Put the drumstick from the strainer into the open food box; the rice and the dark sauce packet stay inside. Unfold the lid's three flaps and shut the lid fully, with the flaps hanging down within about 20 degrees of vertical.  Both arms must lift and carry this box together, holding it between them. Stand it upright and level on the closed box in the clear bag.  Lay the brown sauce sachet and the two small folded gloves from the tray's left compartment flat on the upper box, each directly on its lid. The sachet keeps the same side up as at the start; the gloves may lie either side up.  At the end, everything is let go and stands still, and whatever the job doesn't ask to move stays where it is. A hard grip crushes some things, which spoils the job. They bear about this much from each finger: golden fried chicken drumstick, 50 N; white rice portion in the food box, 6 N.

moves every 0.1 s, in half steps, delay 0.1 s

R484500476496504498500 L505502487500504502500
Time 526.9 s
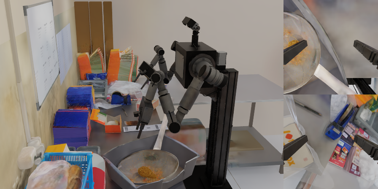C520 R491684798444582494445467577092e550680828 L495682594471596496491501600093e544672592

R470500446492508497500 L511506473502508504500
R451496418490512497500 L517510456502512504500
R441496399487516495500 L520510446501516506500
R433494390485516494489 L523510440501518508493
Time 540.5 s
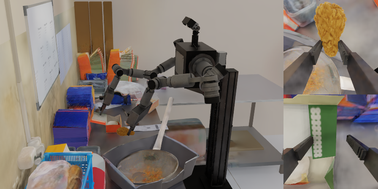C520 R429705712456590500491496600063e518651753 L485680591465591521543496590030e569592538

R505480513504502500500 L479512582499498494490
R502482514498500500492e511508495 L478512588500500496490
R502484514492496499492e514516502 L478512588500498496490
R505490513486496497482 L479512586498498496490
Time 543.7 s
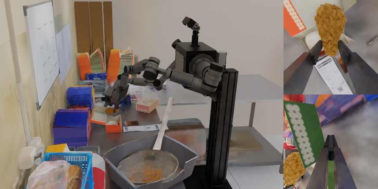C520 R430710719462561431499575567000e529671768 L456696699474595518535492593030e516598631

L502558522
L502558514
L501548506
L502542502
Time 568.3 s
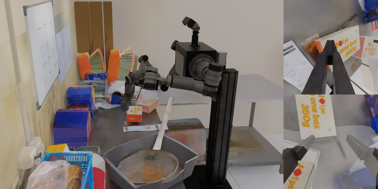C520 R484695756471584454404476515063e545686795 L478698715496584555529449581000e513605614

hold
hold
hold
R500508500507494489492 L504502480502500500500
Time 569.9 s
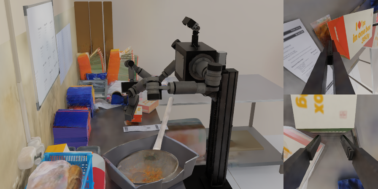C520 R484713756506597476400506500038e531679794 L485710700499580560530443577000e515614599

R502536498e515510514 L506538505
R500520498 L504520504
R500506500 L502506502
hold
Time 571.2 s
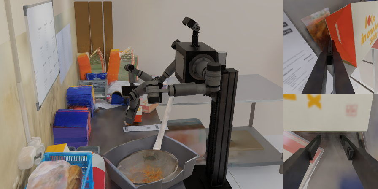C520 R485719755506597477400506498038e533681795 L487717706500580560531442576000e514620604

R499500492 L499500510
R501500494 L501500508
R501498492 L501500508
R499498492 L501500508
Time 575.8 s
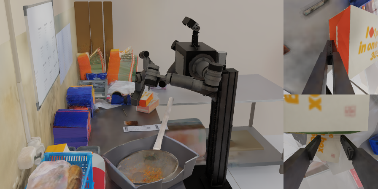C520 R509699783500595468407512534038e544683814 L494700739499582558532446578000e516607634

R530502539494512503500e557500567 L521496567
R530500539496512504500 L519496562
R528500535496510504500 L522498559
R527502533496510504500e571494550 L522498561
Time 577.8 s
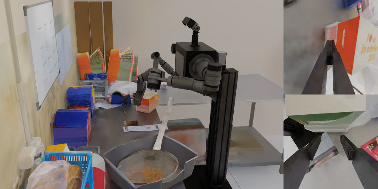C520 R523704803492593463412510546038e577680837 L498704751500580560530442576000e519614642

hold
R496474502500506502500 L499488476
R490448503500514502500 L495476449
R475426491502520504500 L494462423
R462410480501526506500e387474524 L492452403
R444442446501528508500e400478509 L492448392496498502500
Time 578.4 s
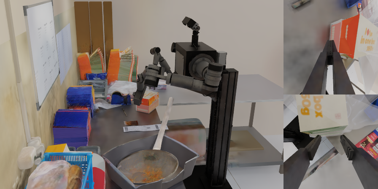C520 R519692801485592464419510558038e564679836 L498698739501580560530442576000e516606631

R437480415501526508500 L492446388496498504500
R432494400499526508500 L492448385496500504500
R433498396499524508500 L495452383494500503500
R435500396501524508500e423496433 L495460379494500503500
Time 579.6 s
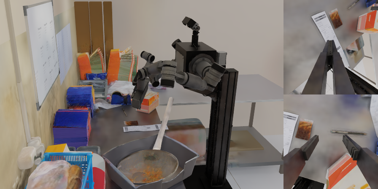C520 R483692740457589483465501594050e526677795 L498676662497586551533453582000e533586566

R505544402500518504512 L500488428498498502500
R506546404500518504517 L500494462
R506546406500520504512 L499498492
R504538422500516504511
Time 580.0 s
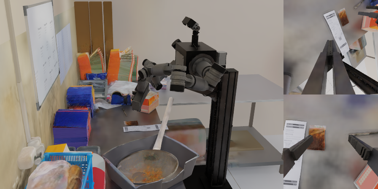C520 R483702720452587491481500598072e531678779 L498674649495586550533454583000e541587556

R505530436502512502507
R504514466
R501502490
hold
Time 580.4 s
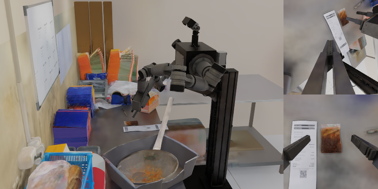C520 R484707709451587494487499599081e535677770 L498674649495586550533454583000e541587556

hold
R496524502500498500500
R492548501
R492560503
R492562503500498500500
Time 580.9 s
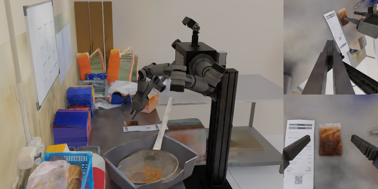C520 R483713709450587494487499599081e536679772 L498674649495586550533454583000e541587556

R496546502
R498530500
R500520500
R500514500
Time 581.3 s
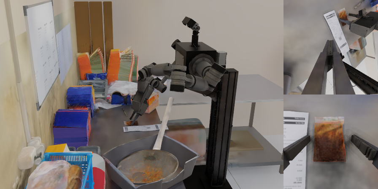C520 R482722709450587494486499599081e538681775 L498674649495586550533454583000e541587556

R500508500500500500495
R500502500500500500495
R500502502500500500489
R500502502500500500489
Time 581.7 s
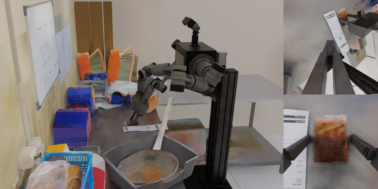C520 R482723708450586493486500599075e539681776 L498674649495586550533454583000e541587556

R500500502500500500489
R500500500500500500489
R500500500500500500489
R500500500500500500489
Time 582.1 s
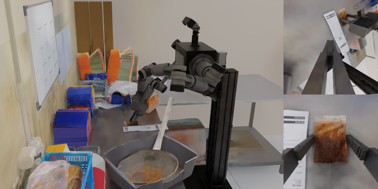C520 R482723709450586493486500599062e539681776 L498674649495586550533454583000e541587556

R500502502500500500489
R500500500500500500489
R500500500500500500495
R500500500500500500495
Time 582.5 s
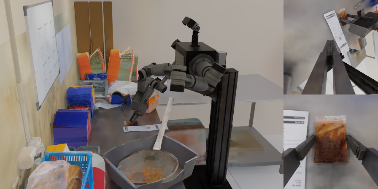C520 R481723709450586493486500599059e539681776 L498674649495586550533454583000e541587556

R500500500500500500495
R500500500500500500505
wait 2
R500474500
R500446500500496500500
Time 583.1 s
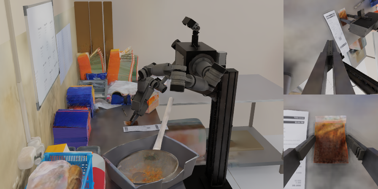C520 R482723709450587493486499599059e538681776 L498674649495586550533454583000e541587556

R498418502500494500500
R500398498500492500500
R500394498500492500500
R498392496498492502500
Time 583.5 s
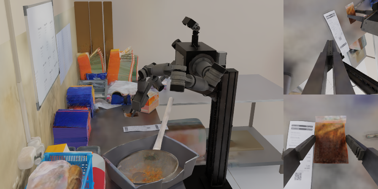C520 R482705710451587492481499598059e532676772 L498674649495586550533454583000e541587556

R506404515498484502500
R514420536500476500500
R522456561500468500500
R530488578500462500500
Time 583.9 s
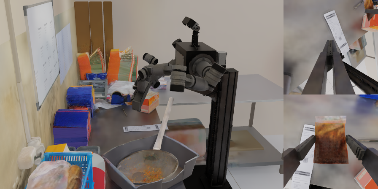C520 R485686714453587484466500594059e525671773 L498674649495586550533454583000e541587556

R536502592500458500500e516536596
R538504595500456500500e525534603
R540506597500456500500
R542506599500454500500
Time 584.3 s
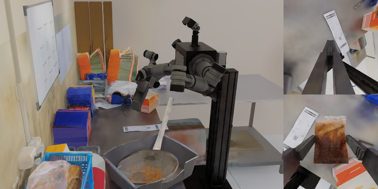C520 R492686733461587469437499578059e527676793 L498674649495586550533454583000e541587556

R540506599500454500500
R537506601500456500500
R535512584500466498500
R527518567500478498500
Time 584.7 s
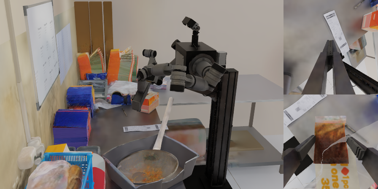C520 R501687754473587458415499552059e536679817 L498674649495586550533454583000e541587556

R515520546500490500500
R511522529
R508522521
R508522519
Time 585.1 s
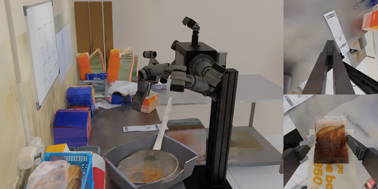C520 R504692763477587456411500546059e546680828 L498674649495586550533454583000e541587556

R505512511500500500514
R502504502500500500513
R500500500500500500507
hold
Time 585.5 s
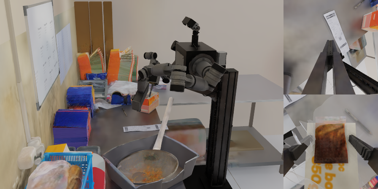C520 R505694764477587456411500546072e550680831 L498674649495586550533454583000e541587556

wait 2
R500474504
R499448510
R473442529498506502500
R449442545498514504500
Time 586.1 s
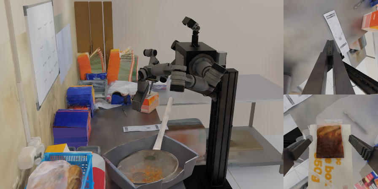C520 R505689766477587456411500546072e545678830 L498674649495586550533454583000e541587556

R421468564498526504500
R400492574498532504500
R397504579498536502500e508490523
R399502578498534502500
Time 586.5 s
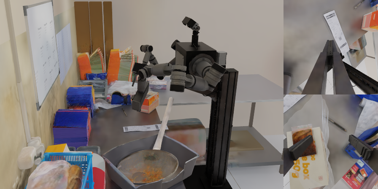C520 R487681780466585460422499563072e540673835 L498674649495586550533454583000e541587556

R397502577498534504500
R395502579498536504500
R395502579498536504500
R397500575498532504500
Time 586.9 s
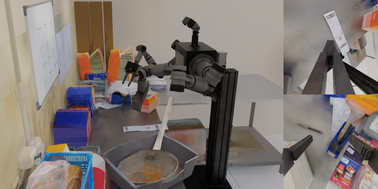C520 R465682797455584469442499581072e539671838 L498674649495586550533454583000e541587556

R397500577498534504500
R397500577498534504500
R400508574498530504500
R400516568498526504500
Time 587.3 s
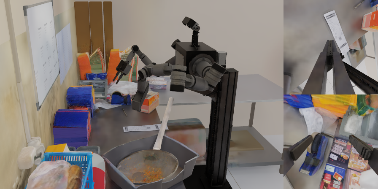C520 R442683815446582480464499593072e533667837 L498674649495586550533454583000e541587556

R407534556500518502500
R413548545500512500500
R418560535500506500500
R423564528
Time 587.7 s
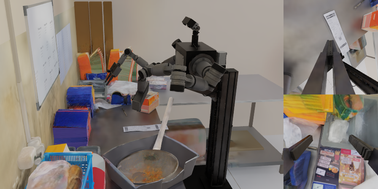C520 R425690826443581486476500597072e527665835 L498674649495586550533454583000e541587556

R440554520
R454542515
R475522507
R494502501
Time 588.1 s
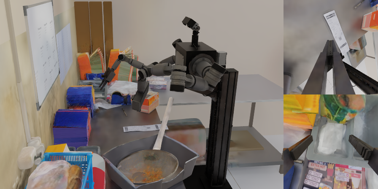C520 R411703831443581486476499597072e521662831 L498674649495586550533454583000e541587556

hold
hold
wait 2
R486518498498508502500
R472538497498514504500
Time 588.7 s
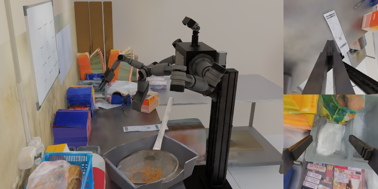C520 R410703831443581487477500597072e521661831 L498674649495586550533454583000e541587556

R468546497500516504495
R468546497500516504495
R482536496500508504493
R494526497500502502495
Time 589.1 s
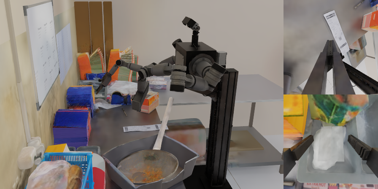C520 R404712830439579492488500599067e520663827 L498674649495586550533454583000e541587556

R500520500
R500514500
R500506500500500500495
R500502500500500500495
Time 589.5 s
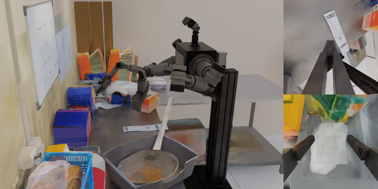C520 R403716830439579493489500599063e520664826 L498674649495586550533454583000e541587556

R500500500500500500489
R500500500500500500489
R500500500500500500489
R500500500500500500489
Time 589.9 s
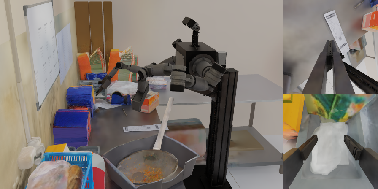C520 R403716830439579493489500599050e520664826 L498674649495586550533454583000e541587556

R500500500500500500489
R500500500500500500489
R500500500500500500489
R500500500500500500489
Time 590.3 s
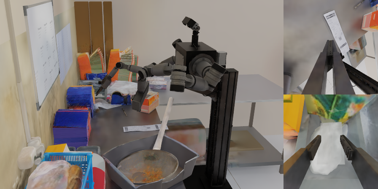C520 R403716830439579493489500599036e520664826 L498674649495586550533454583000e541587556

R500500500500500500489
R500500500500500500495
R500500500500500500495
R500500500500500500495
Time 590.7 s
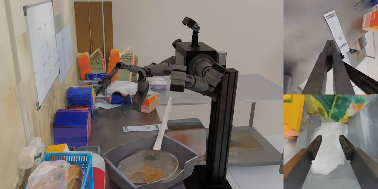C520 R403716830439579493489500599034e520664826 L498674649495586550533454583000e541587556

R500500500500500500505
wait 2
R508472501
R516446502
R522430502
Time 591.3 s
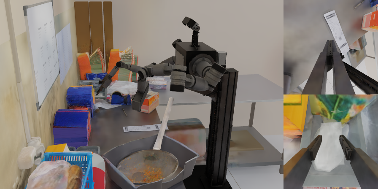C520 R405712829439579492488500599034e521664826 L498674649495586550533454583000e541587556

R526416505
R545420497502494500500
R562424489502490500500
R585446475500482500500
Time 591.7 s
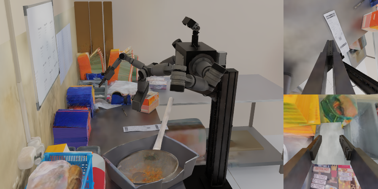C520 R412695829439579491485499599034e524664831 L498674649495586550533454583000e541587556

R604470465500476498500
R613484462500472498500
R613488460500472500500
R617490458500472500500
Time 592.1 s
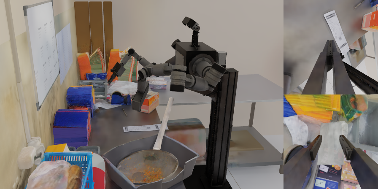C520 R434688821441579480468500595034e535668838 L498674649495586550533454583000e541587556

R617490458500472500500
R615490460500472498500
R613488460502472498500e557510514
R615488458500472500500e559510510
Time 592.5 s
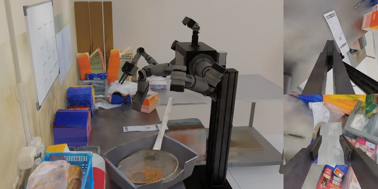C520 R459685812447579468448500586034e550671844 L498674649495586550533454583000e541587556

R613488458500472500500
R615488458500472498500
R615488458500470500500
R609494457500472500500
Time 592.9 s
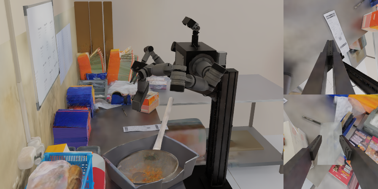C520 R483681802455579458431500572034e562672846 L498674649495586550533454583000e541587556

R601502459500474498500
R587512459500476498500
R573522460500478500500
R565528461500480500500
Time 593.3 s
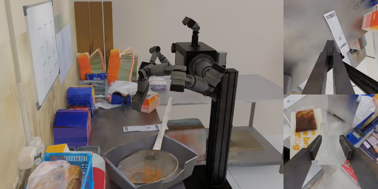C520 R503683794464579450418499558034e573673846 L498674649495586550533454583000e541587556

R560530462500482500500
R545530471500486500500
R532534479498488498500e539514470
R515532490500494498500e531512473
